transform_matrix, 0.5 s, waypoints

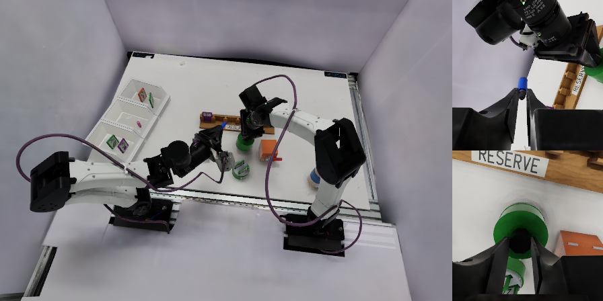R 311 -41 76, 36 20 -91, 22 -97 -12, 25. L 224 55 231, 74 -68 -3, -34 -33 -88, 11. Camera -198 5 891, 47 3 -88, 11 -99 2
right matrix: 0.907 0.222 0.358 0.311 0.157 -0.967 0.200 -0.041 0.390 -0.125 -0.912 0.076; gripper: 0.025
left matrix: -0.586 -0.336 0.737 0.224 -0.659 -0.332 -0.675 0.055 0.472 -0.881 -0.027 0.231; gripper: 0.011

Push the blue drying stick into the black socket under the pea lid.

right matrix: 0.899 -0.426 0.099 0.269 -0.367 -0.612 0.700 -0.039 -0.238 -0.666 -0.707 0.240; gripper: 0.000
left matrix: -0.969 -0.129 0.210 0.194 -0.202 -0.068 -0.977 0.046 0.140 -0.989 0.040 0.262; gripper: 0.000
